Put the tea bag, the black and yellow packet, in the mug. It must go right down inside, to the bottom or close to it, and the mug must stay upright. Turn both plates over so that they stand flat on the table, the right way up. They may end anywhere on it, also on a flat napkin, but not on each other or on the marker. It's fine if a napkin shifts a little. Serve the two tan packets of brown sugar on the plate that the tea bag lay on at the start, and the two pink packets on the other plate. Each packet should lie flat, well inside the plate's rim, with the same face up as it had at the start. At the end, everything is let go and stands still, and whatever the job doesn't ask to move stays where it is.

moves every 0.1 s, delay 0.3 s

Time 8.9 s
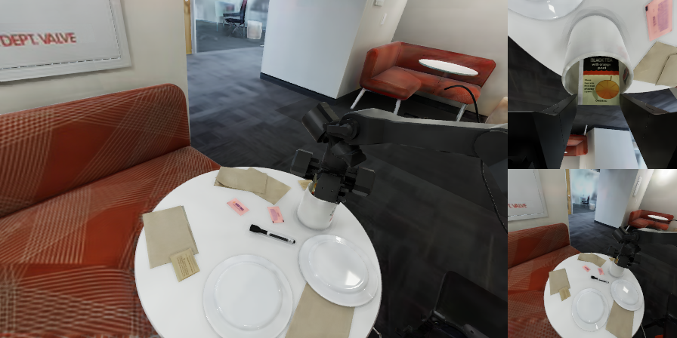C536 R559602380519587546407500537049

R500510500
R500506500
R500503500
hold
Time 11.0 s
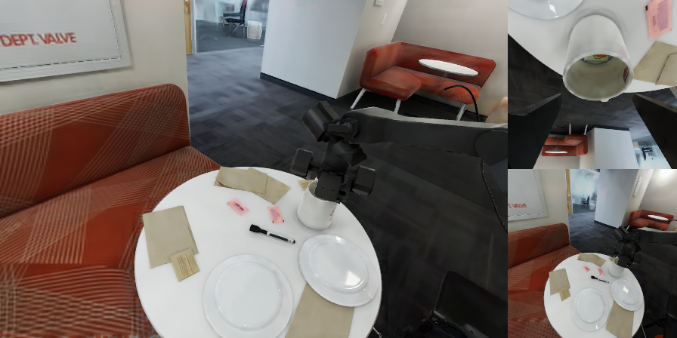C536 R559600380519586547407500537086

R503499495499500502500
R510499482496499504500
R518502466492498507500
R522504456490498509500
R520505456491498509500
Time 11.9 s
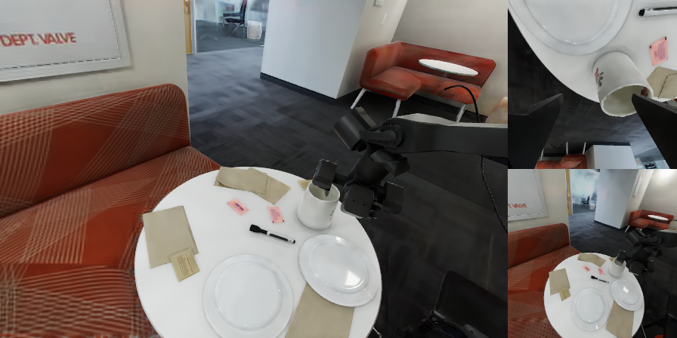C536 R568601362506594535407492536086

hold
hold
R503508493497500500500
R510527475490499501500
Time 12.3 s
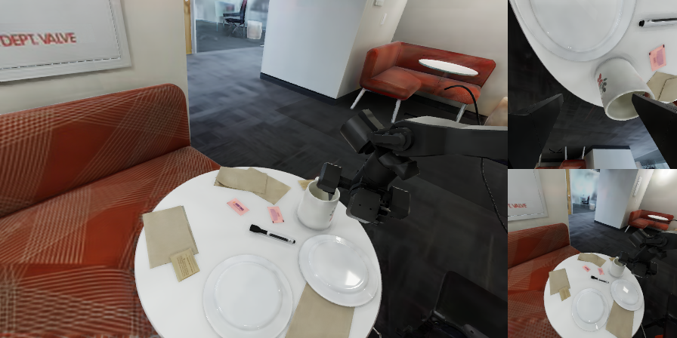C536 R568601361505594534407492535086

R518547452481499502500
R521554437477500504500
R520547437478501504500
R514530455485501503500
R506512480494500502500
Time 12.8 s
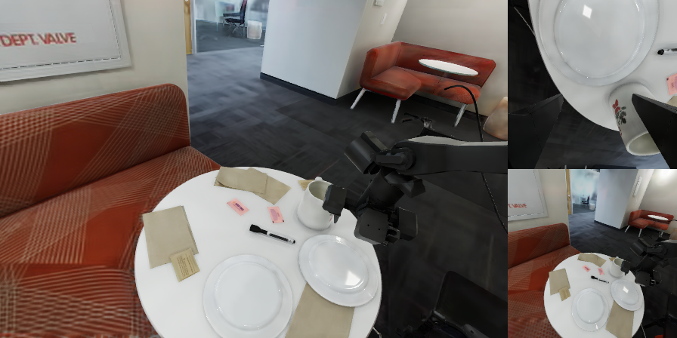C536 R574615344502599514407497536086

R501501496
hold
hold
hold
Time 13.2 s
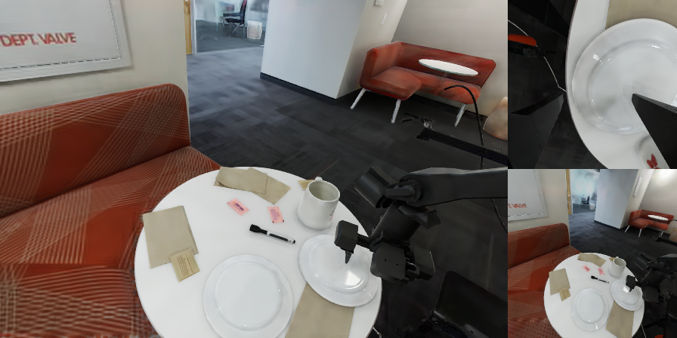C536 R577623333499600501407498537086

hold
R500502500
R500504500
R500505500
R500506500
R500505500
R500504500
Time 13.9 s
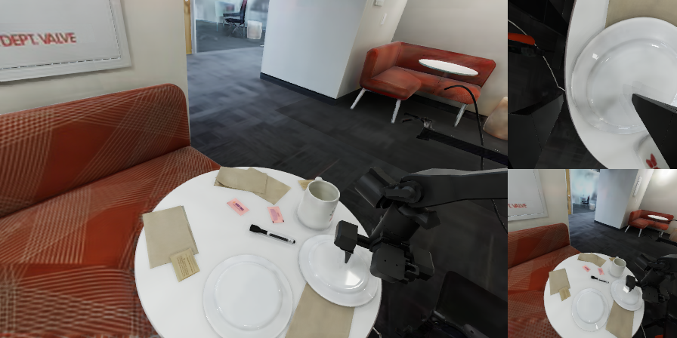C536 R577624333499600501407498537086

R500504500
R500505499
R500505500
R500506500
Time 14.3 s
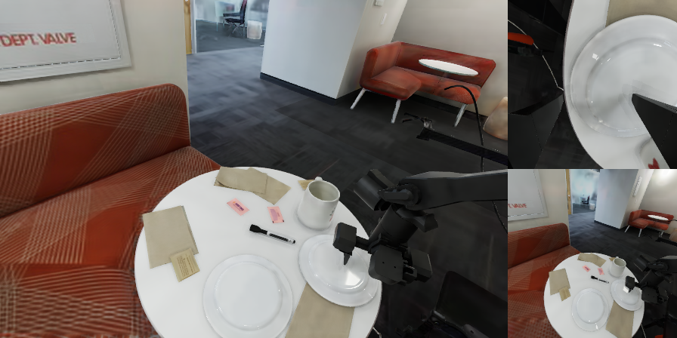C536 R577625333499600501407498537086

R500506500
R500505499
R500502500
hold
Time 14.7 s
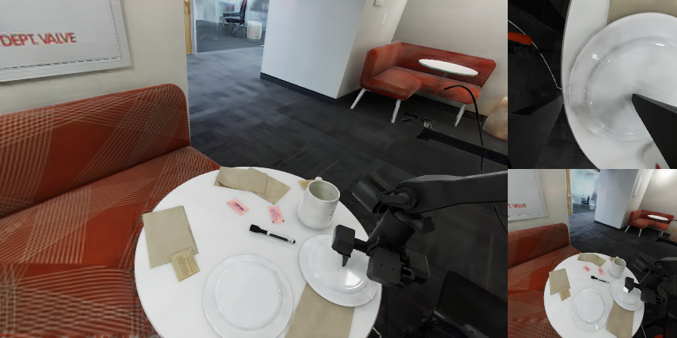C536 R577627333499600501407498537086

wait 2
R505501499
R510501497
R508501498
R507501497500500501500
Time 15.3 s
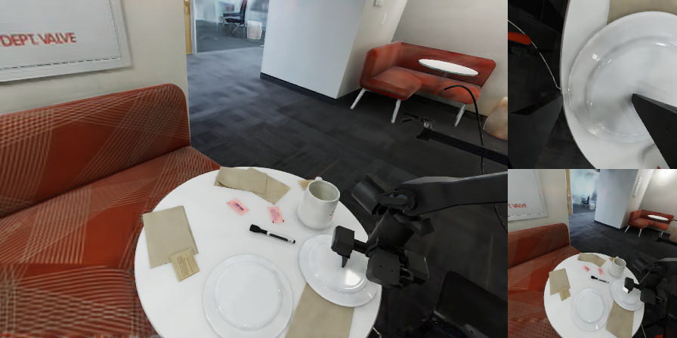C536 R577628333498600502407498537086

R508502497501500502500
R508502497501500503500
R506503498502500506500
R506505498502500508500
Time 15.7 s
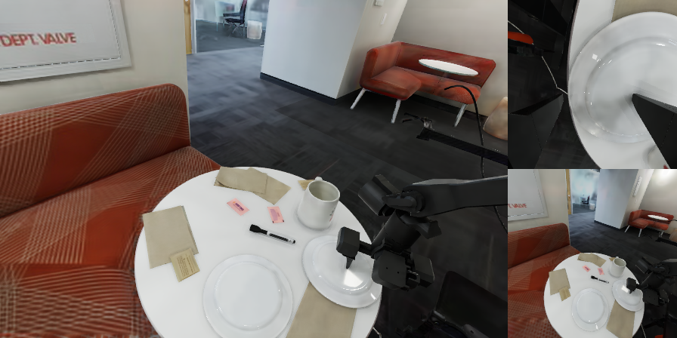C536 R580628332496600502407496537086

R505505498503500509500
R504503498502500506500
R504503498502500506500
R504503499503500507500
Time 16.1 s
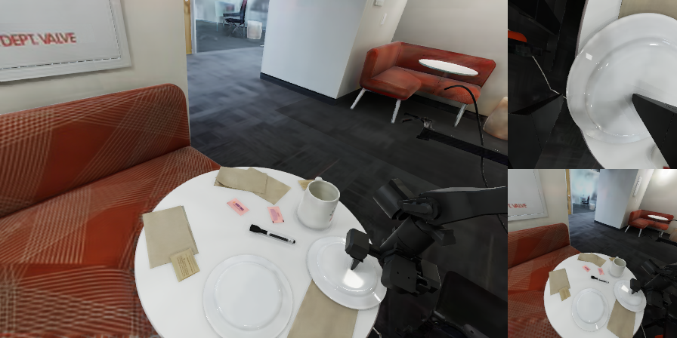C536 R582629332486599506408485537086

R504504499503500507500
R503503499503499506500
R503503499502500505500
R503503499502500506500
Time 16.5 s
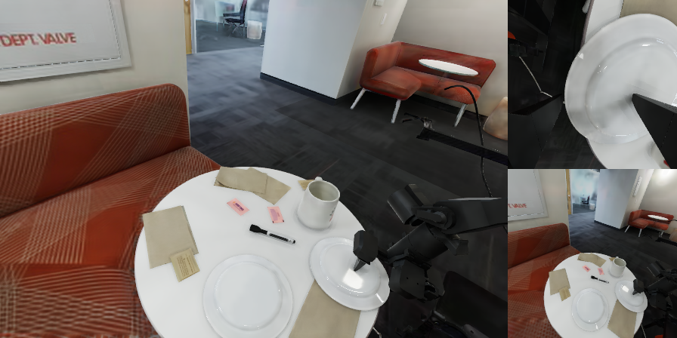C536 R584630331477597509410475537086

R503503499502500507500
R503504498503500507500
R504503498503500507500
R503502499502500505500
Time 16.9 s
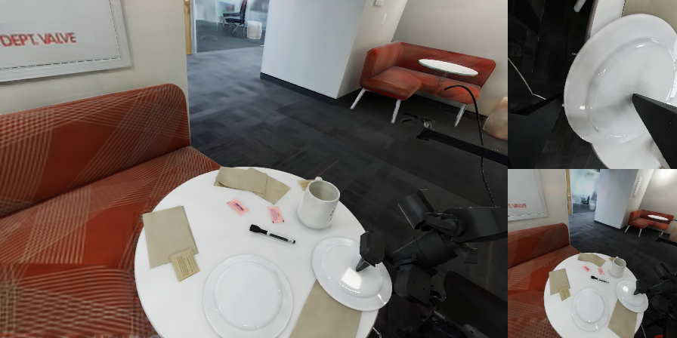C536 R585631331468594512413466535086

R500499500
R497496501
R498497501
hold
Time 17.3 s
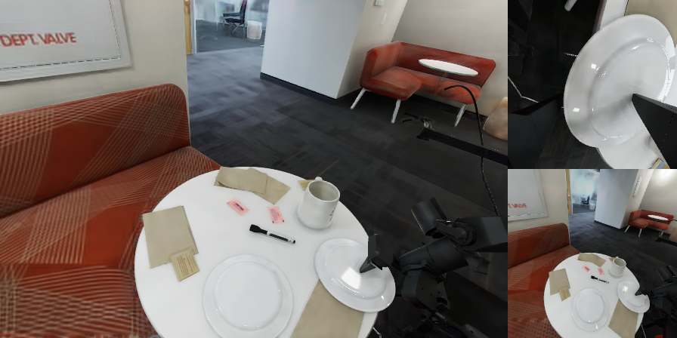C536 R586632331462591515415459534086

hold
hold
R499501502
R498501504
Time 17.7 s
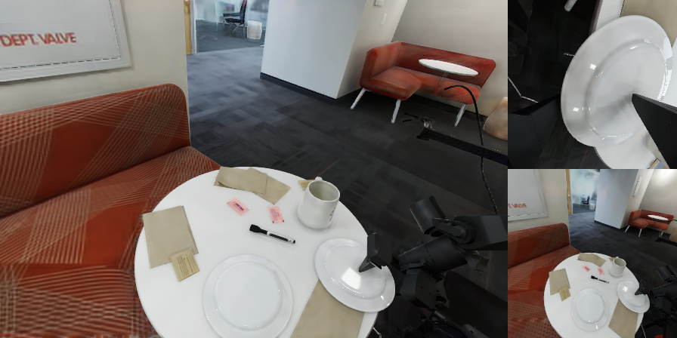C536 R585631331462591515415459534086

R498501503500500500483
R499500501500500500483
R500500500500500500495
hold
R501501499
hold
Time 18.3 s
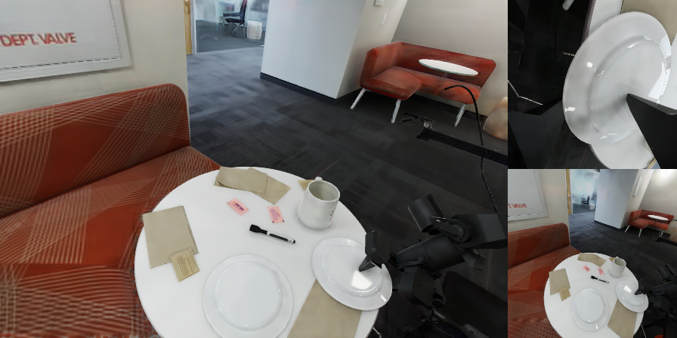C536 R584631332461591516415458533070

R503499499499501500490
R504495498499501500490
R504493499500500500486
R504492498500500499490
R503491499500500500486
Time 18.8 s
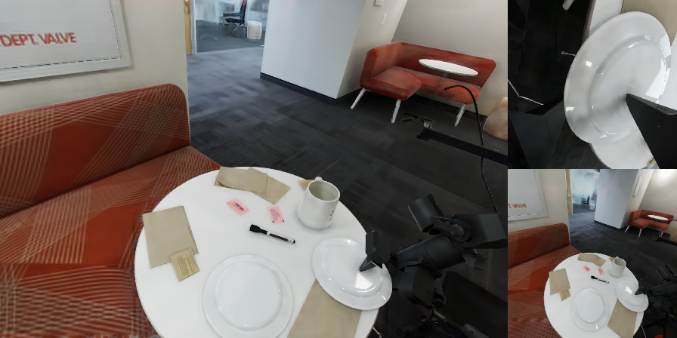C536 R585631332461591516416458534066

R503490499500500500489
R502489498500500500460
R502488499500500500460
R501494499500500500460
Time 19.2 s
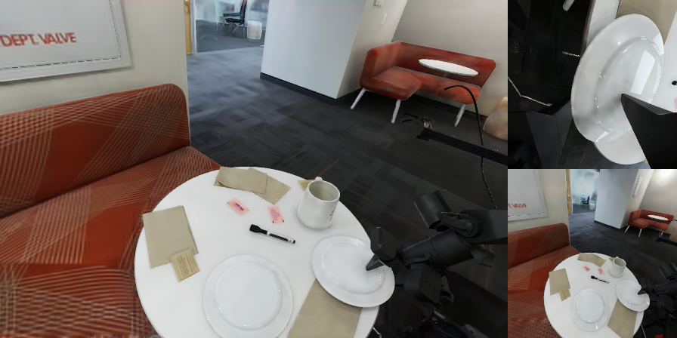C536 R586627332461591516416458534050

R501499499500500499460
R501502499499500499462
R501501499499500499462
R501501499499500499462
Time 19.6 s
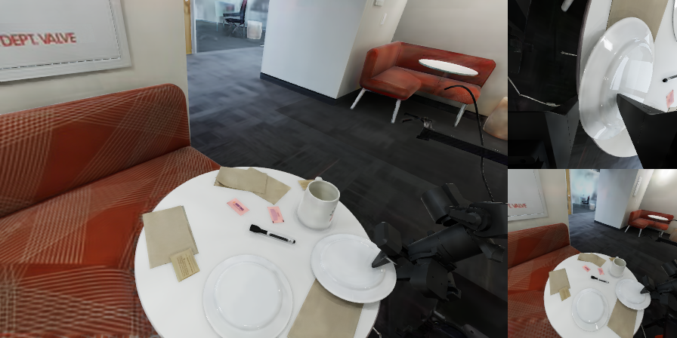C536 R586623332460590516416457534039

R501502499
R501502499
hold
R501501498
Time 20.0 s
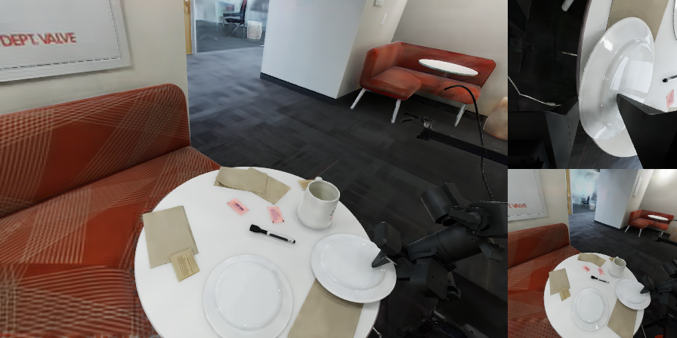C536 R586623332461591516416458534038

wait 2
R501502499
hold
R499496501
R494483508
R487466515
R480450517500500500465
R477439513500500500471
R476435507500500500477
R479438500500500500483
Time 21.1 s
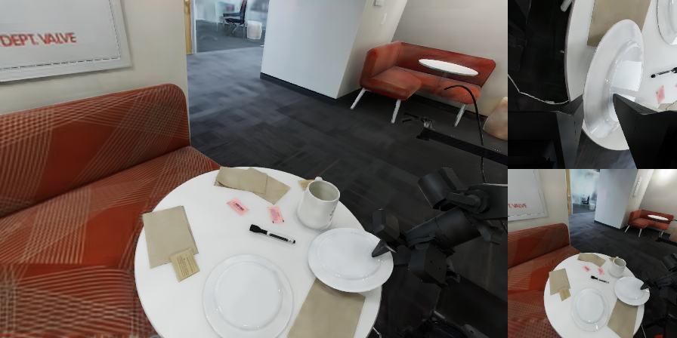C536 R581611337461591515415459534023

R483450494500500500491
R489467494
R495485498
R499495500
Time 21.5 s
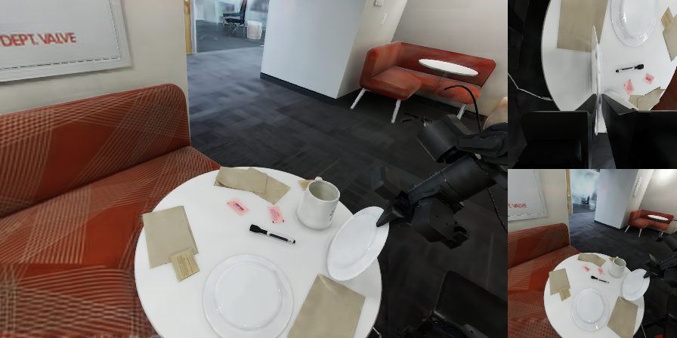C536 R573588338463592515415460534001

hold
R499498500
R499498500
R499498500
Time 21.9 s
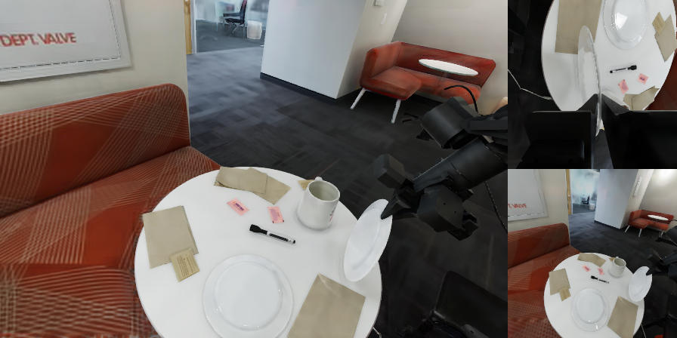C536 R572585337463592515415460534001

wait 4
R499500500491521503499
R500500500483541507499
R500500500478552509499
R501501500478551509499
R500500501479551509499
R500501500478551508499
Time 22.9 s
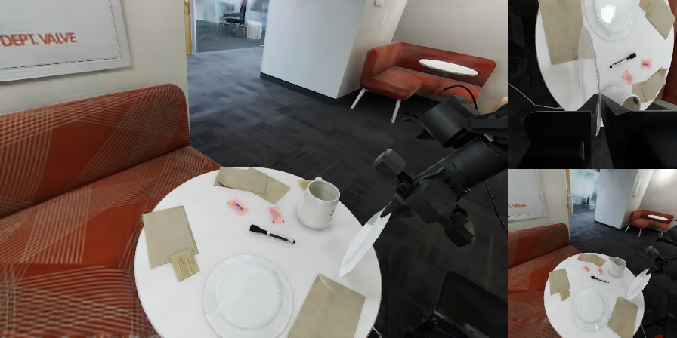C536 R572584337463592515442464573001

R500501500478551508499
R500501501478552508499
R500501500478552509499
R500500500479551509499
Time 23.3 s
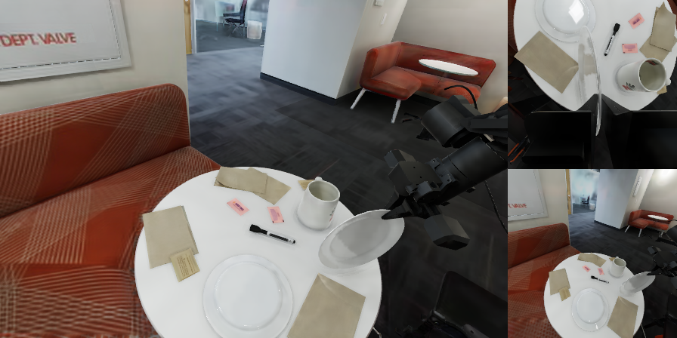C536 R572584337463592515509488599001

R500500500479551508499
R500500500478551508499
R501500501478551509499
R500501500479551509499
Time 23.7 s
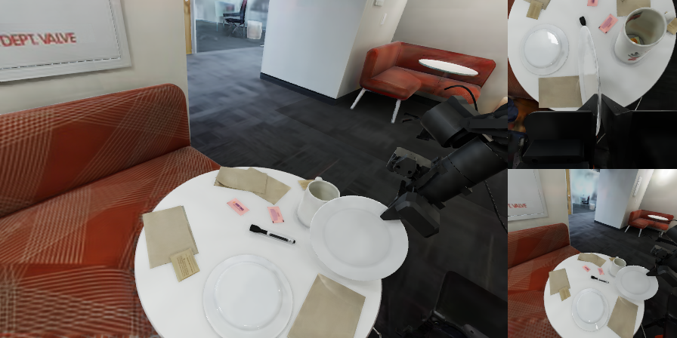C536 R572584337463592515566515574001

R500500500479551508499
R500500500478551508499
R500500501479551509499
R500501501479551509499
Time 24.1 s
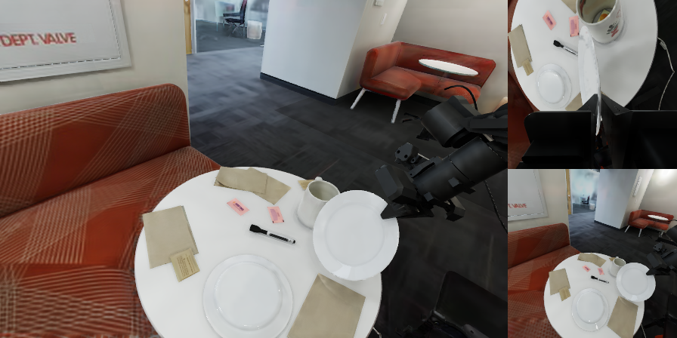C536 R571584337463592514592538496001

R500500500487530505499
R500500500495511501499
hold
hold
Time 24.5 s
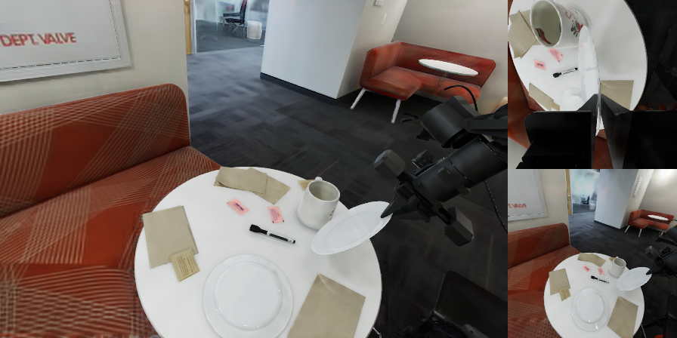C536 R571584337462592514565537433001

hold
R500501499
R498505496502502498499
R497511492504505496499
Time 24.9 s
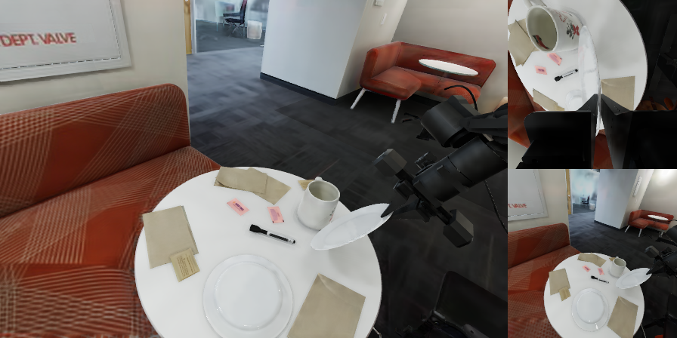C536 R572584337463592514566537434001

R495515488506508495499
R494518485508510495499
R494520484511512495499
R495521483513514498499
R497520483514515501499
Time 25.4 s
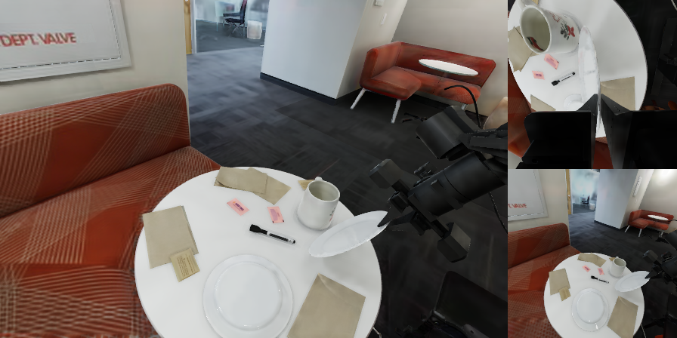C536 R569590332470592524562538432001

R498519483514516504499
R500517485515516507499
R500516486514514509499
R501514488512512510499
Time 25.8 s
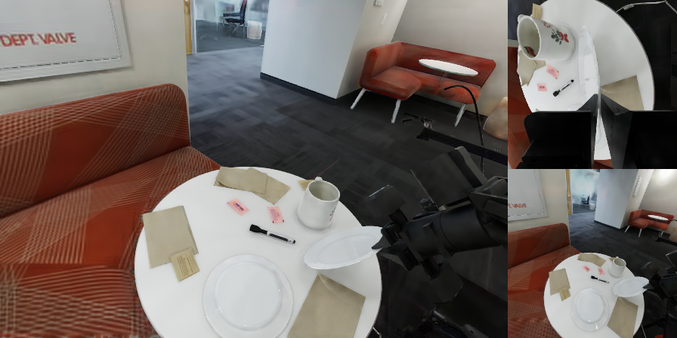C536 R567597325478586546549551429001

R502511490510510510499
R503508492508508509499
R501505495504505506499
R501502498501502502499
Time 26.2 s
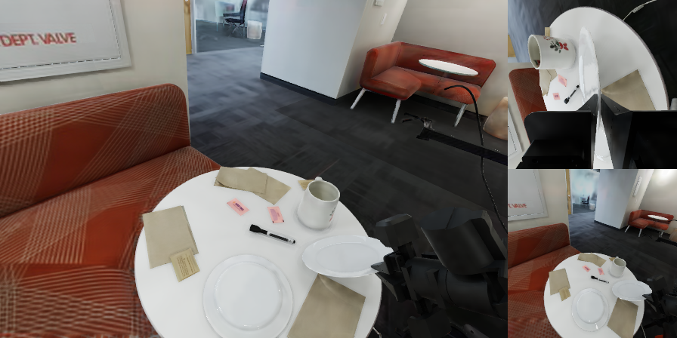C536 R568603320477573564529568433001

hold
hold
hold
hold
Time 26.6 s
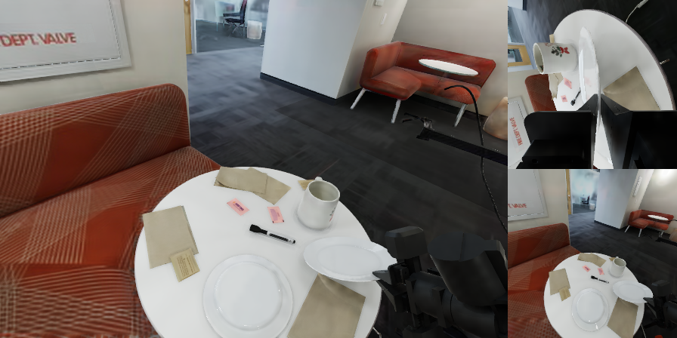C536 R568604319477569568522572434001

R500504500
R500509500
R500511500
R500511500
R500511500
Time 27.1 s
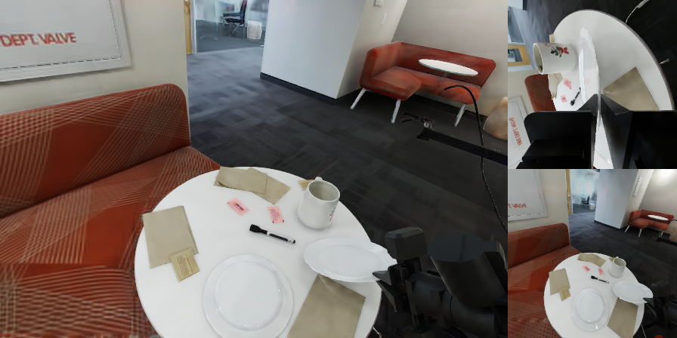C536 R568605319477569568522572434001

R500511500
R501508499500500500514
R501505498500501500508
R500505498500500500512
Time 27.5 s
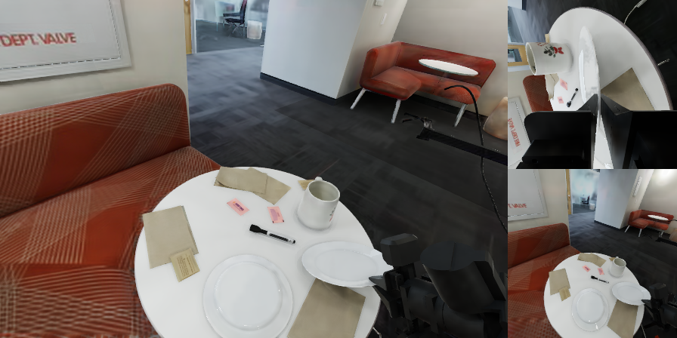C536 R568610319477569568522572434001

R501506499
R501508500500500500514
R500508500500500500506
R499508500500500500512
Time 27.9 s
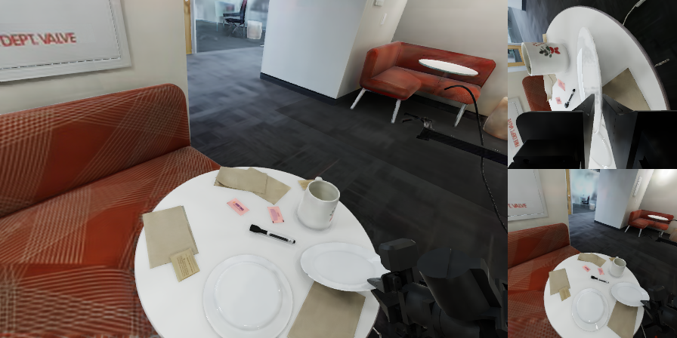C536 R569612318477569568522572435016

R500507500500500500507
R500507500500500500512
R500506501500500500507
R500506501500500500512
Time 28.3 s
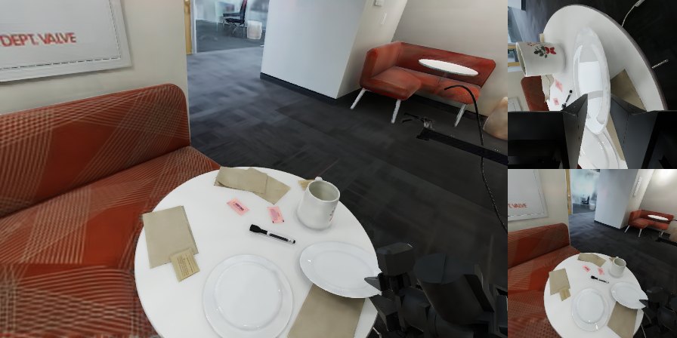C536 R568615318476569568522572435030

R500506502500500500507
R499507502500500500512
R499507502500500500507
R499506502500500500513
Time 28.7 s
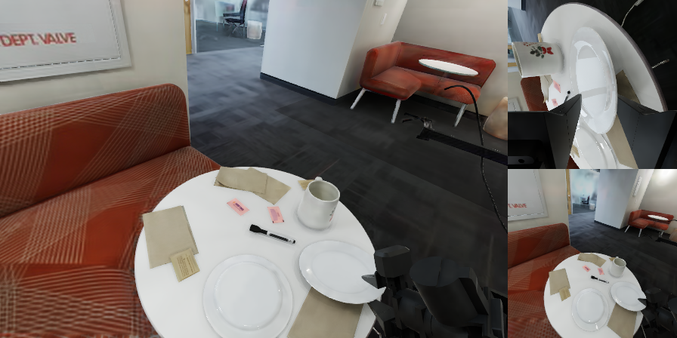C536 R568617319476569569522572435045

R500506502500500500507
R499507502500500500512
R499507502500500500506
R500504501500500500511
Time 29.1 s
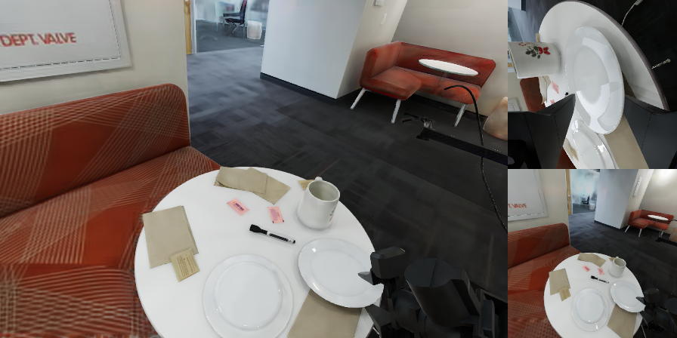C536 R568620320476569569522573435061

R500501499500500500505
R502500496499500499508
R502499494
R503496491500500500505
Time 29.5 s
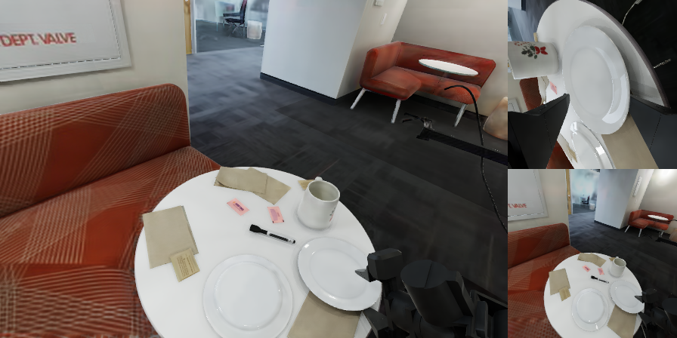C536 R568621320476569569522573435074

R504493490
R504495493
R502494496
R500491498
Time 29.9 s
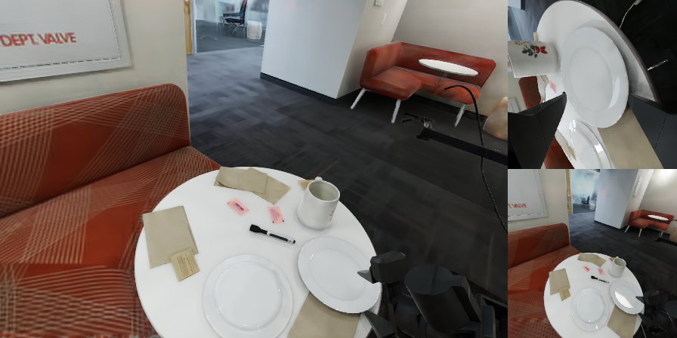C536 R569619317476569568522573435078

R500489499500500500505
R500488499500500500505
R501489499500500500505
R501489499
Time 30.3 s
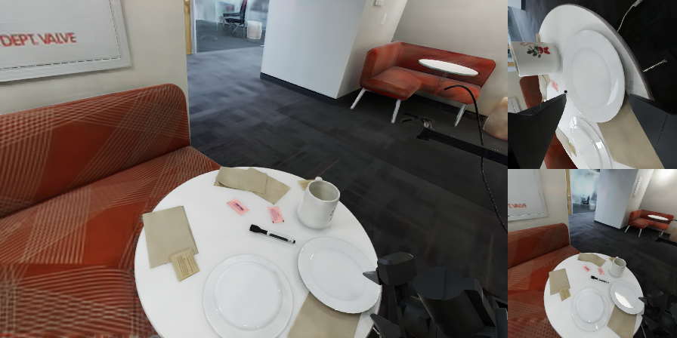C536 R569616316476569568523572435080

R500493500505488487500
R499497500509475474500
R499500500511468468500
R500500500511468468500
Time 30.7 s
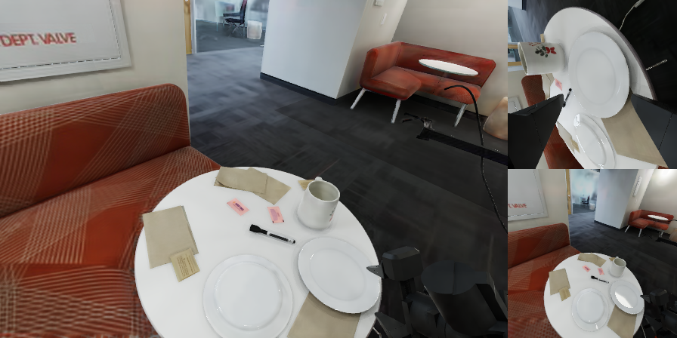C536 R570612316477569568528572437084

R501501500511468468500
R500500500512468467500
R500500500507481480500
R500500500502493494500
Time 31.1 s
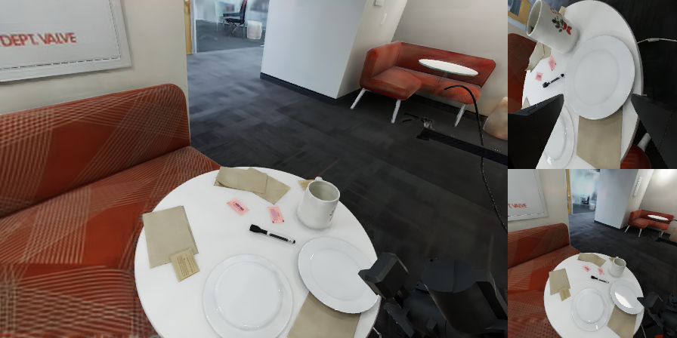C536 R569613316477569568580554472084

hold
hold
hold
hold
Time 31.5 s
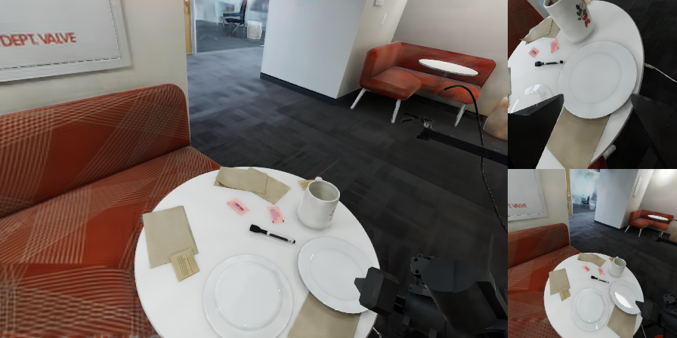C536 R569613315477569568591541490084

R498499500500499499500
R494497500500496496500
R489495500499492493500
R483493500497488489500
R477492500496484486500
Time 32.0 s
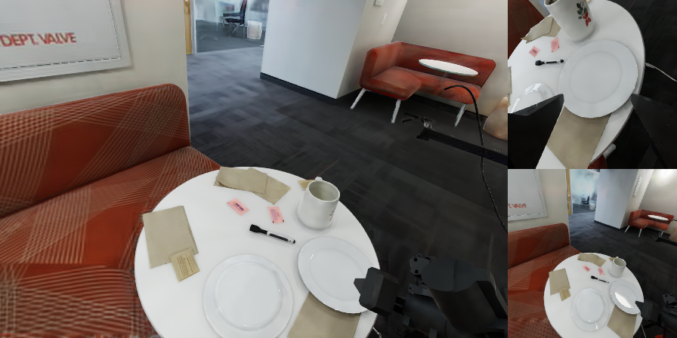C536 R568612315477570568592539492084

R472492500496480484500
R469493500495477482500
R465494499494474480500
R461495498494472480500
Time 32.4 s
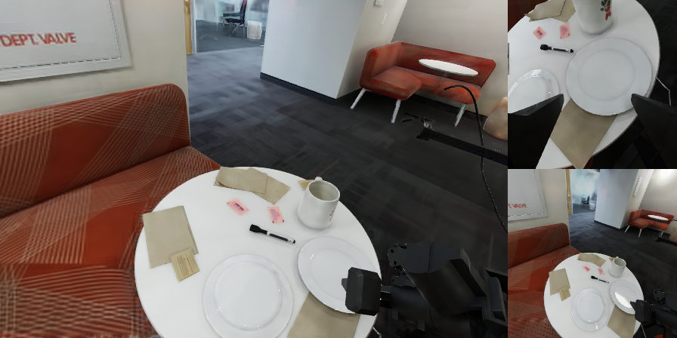C536 R560609316477577559597522510084

R459499497493470480500
R458502495493468481500
R457506493492467482500
R459510492492467483500
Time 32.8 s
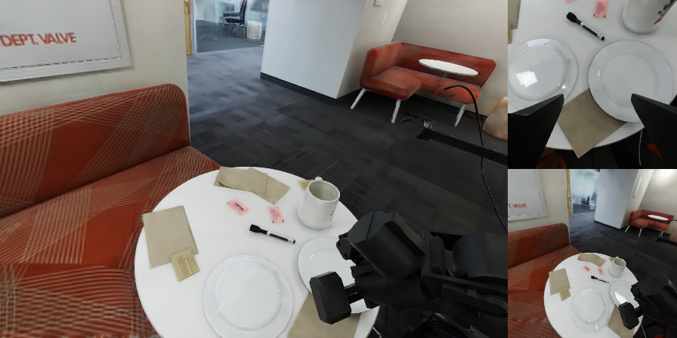C536 R545608315479588543589498546084

R460512490492468484500
R463514489492470486500
R466516488491471487500
R471517488491474489500
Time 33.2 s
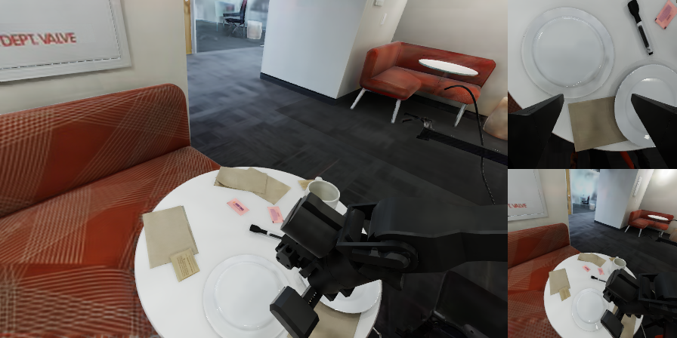C536 R528611312486596525557487581084

R475517487492476491500
R480515489493480492500
R484513490494484494500
R489510492495488496500
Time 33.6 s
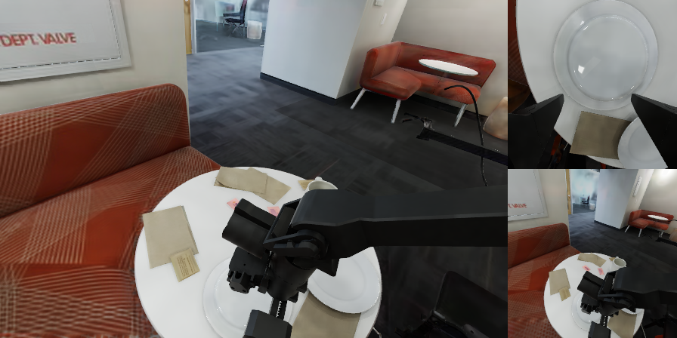C536 R516618308495599510522492597084

R494506495497493498500
R498502499499497499500
hold
hold
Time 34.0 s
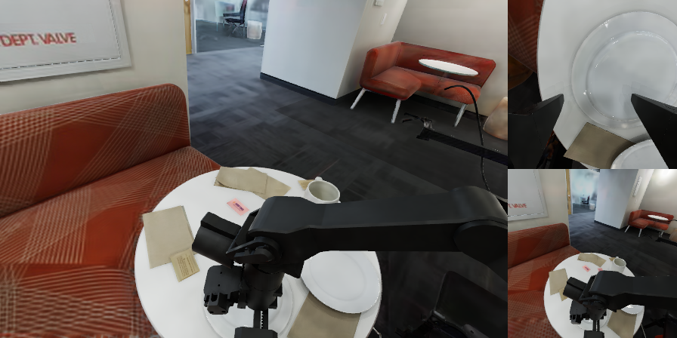C536 R511622305500600502504498600084

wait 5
R499502500
R498505500
R498506500
R498505501
R499504500
